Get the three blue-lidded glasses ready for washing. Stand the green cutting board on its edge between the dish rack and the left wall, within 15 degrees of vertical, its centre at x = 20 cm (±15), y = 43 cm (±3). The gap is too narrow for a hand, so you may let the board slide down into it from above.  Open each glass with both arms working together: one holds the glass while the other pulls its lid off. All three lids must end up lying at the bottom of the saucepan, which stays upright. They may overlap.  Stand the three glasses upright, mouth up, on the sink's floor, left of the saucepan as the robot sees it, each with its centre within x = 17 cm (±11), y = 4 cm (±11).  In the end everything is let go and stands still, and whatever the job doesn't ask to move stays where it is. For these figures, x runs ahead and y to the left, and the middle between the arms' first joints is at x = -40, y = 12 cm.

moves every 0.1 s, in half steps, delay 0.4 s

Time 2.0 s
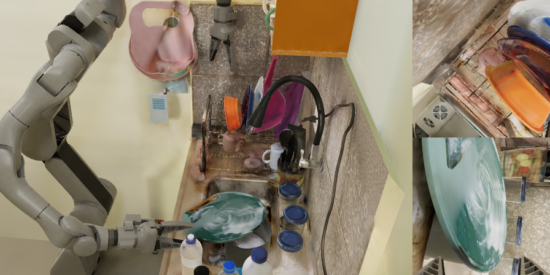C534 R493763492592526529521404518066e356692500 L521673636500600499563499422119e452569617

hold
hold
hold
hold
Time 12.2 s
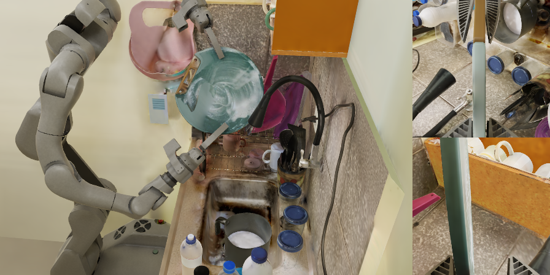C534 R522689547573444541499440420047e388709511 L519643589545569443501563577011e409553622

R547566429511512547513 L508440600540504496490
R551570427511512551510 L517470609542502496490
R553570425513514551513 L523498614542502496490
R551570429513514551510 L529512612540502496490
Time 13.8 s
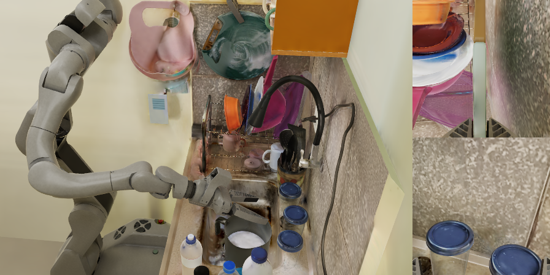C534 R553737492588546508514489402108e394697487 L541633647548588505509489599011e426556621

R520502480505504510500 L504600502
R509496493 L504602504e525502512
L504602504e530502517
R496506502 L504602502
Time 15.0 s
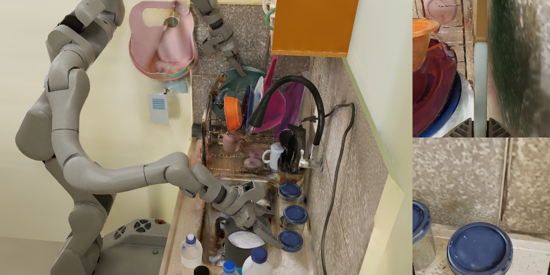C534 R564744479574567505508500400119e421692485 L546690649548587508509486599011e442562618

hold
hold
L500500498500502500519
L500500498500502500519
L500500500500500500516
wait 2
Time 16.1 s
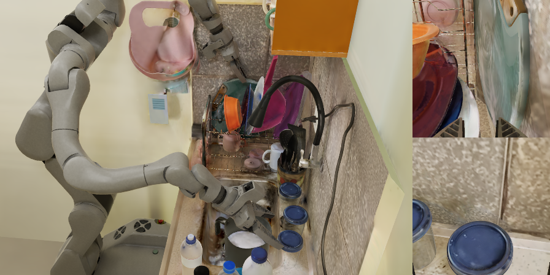C534 R563744479574567505508500400119e421692485 L546694648548587507510487599029e445563620

L475408472492498501514
L474388462488498499511
L487404449478492498513
L496432440472484499509
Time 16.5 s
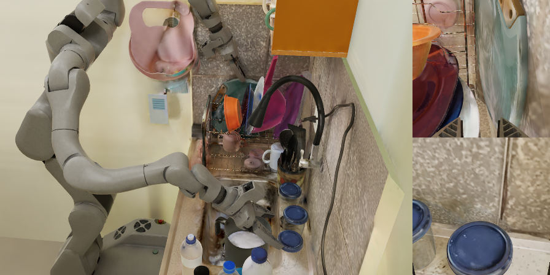C534 R563744479574567505507500400119e421692485 L544691648547588507509488599033e442562620

L503464449476486500508
L506484463482490500500
L508496457476486502507
L509500447470482505505
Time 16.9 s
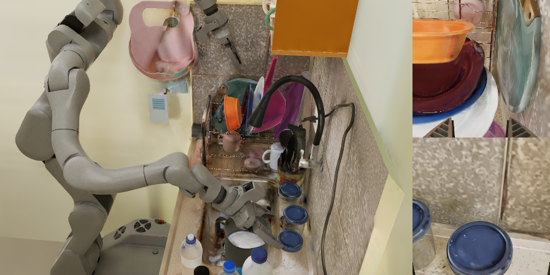C534 R563744479574567505507500400119e421692485 L539674639546589498505499600049e431557622

L511498445468480505508e520508494
L509498445468480505506e519510490
L506498455477484506506
L505498465482488506500
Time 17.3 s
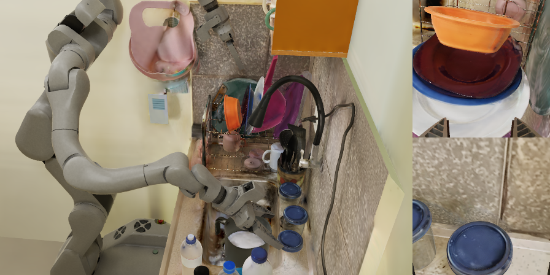C534 R563744479574567505507500400119e421692485 L540671629546588488494517598058e431556624

L506496461478486506506
L505494453473484509505
L505490449471482511508e522510498
L505488445469480513506e523512492
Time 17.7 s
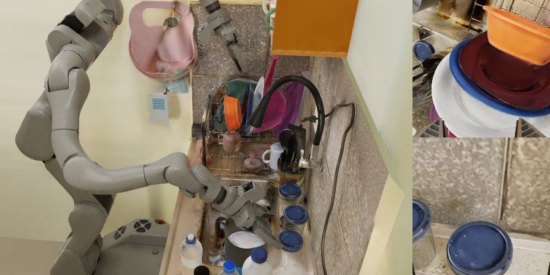C534 R563744479574567505507500400119e421692485 L542670619545586476481536592065e434557624

L502492454475486510506
L501496468481490508500
L501496466479488510507
L498498460477486514505e521512492
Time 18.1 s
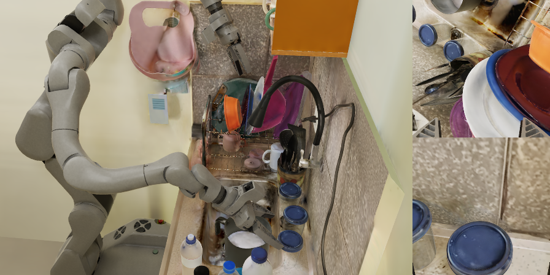C534 R563744479574567505507500400119e421692485 L543668608543583464467551579073e437558625

L489516449472480523509e533518489
L480534438469478531508
L465564433466474543513
L455584426463470552509
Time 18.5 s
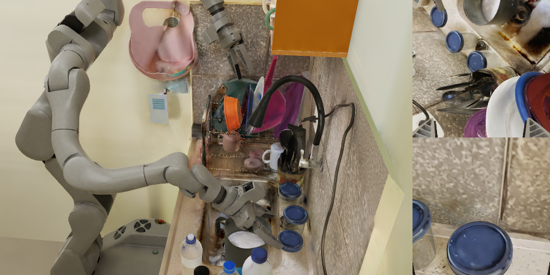C534 R563744479574567505507500400119e421692485 L543667600541579455456560566081e441559626

L447594427464470560513e572548499
L447592429466470564510e574554501
L446588437472474561513
L446580445476474561509
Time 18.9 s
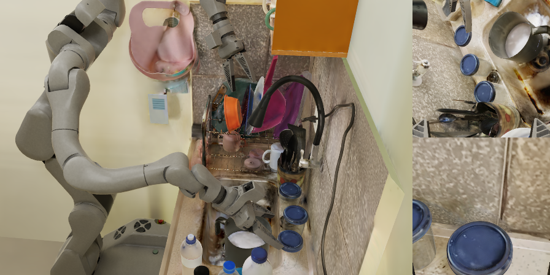C534 R563744479574567505507500400119e421692485 L539674587531576443431560541094e449564626

L458564458481478552510
L467554467486482544506e539546490
L478540478491488531506e528540473
L478534484494494523500
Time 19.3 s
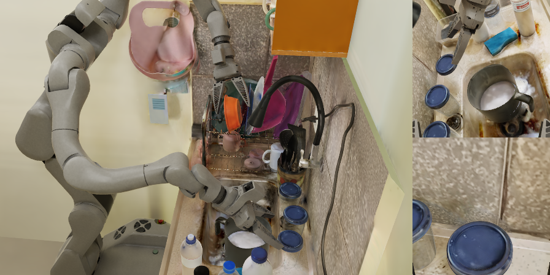C534 R563744479574567505507500400119e421692485 L529690571513570430405530513110e462573627

L491516491497496510500
L500506498e503506490
Le499504490
hold
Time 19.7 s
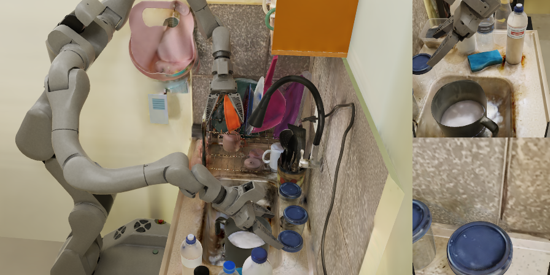C534 R563744479574567505507500400119e421692485 L522699565502565424400503500118e470580627

hold
hold
R518522502
R536542502
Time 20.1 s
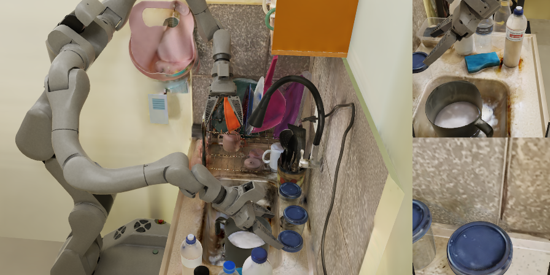C534 R563744479574567505507500400119e421692485 L522700564501564423400500498119e471582626

R553550503
R560546502
R555534503
R547522504
R528506501500498498460
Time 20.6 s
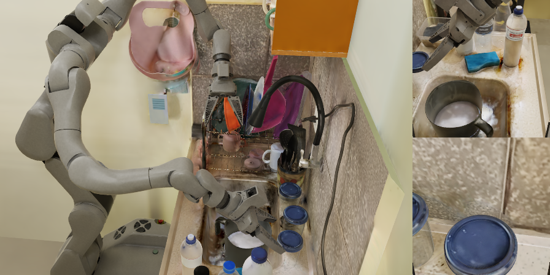C534 R567751479573568506508500400119e424693488 L522700564501564423400500498119e471582626

R512498503500498498460
R506494499498500498460
R504498498496500500460
R504498500498500500460
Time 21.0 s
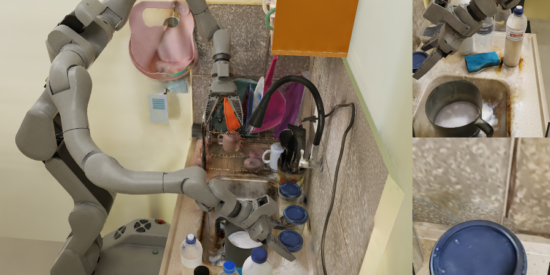C534 R575759480574567506507501400109e432693493 L522700564501564423400500498119e471582626

R504498500498500498460
hold
hold
hold
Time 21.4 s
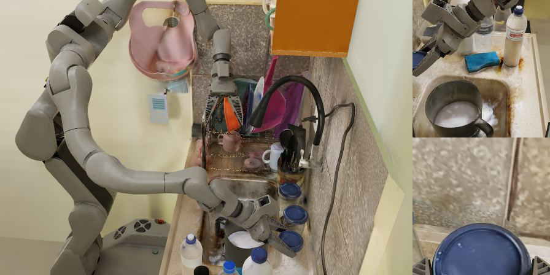C534 R576759480574567506508501400090e433693493 L522700564501564423400500498119e471582626

hold
hold
R498476500
R496450500
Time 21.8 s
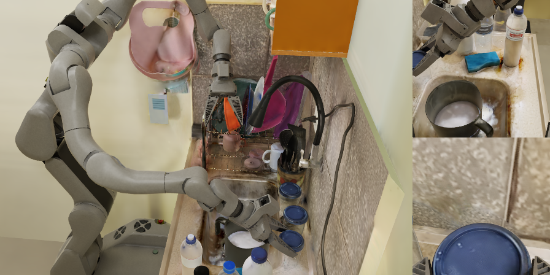C534 R576759480574567506508500400090e433693493 L522700564501564423400500498119e471582626

R470426497 Le497510474
R443418497 Le497512468
R423428518504496502490 L494504497
R416436542510492503490
R415450573516486502490
R416460591520484500490
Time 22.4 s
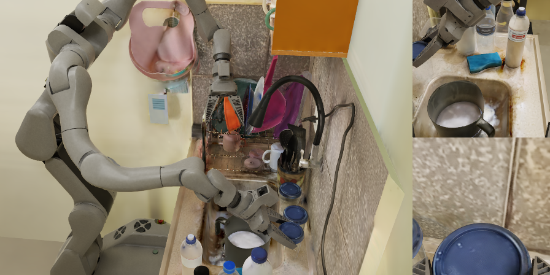C534 R573746480575566505507500400090e430692490 L522700564502564423400500498119e470582624

R416466603524482500490 Le498510476
R416466605524482500490 Le498510476
R416464605524484500490e437500488 L496502498
R418462604524484500490e437496488
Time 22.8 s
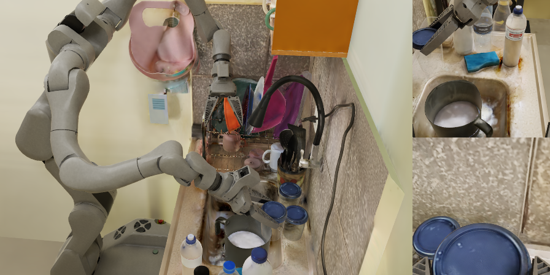C534 R557730491575564517515510402090e417692484 L522701564501564423400500498119e470583622

R419462594522484500490 L503520492
R421460598522484500490 L504540482
R427460601522482498490 L505556467
R435458599520480496490e455490490 L504562457
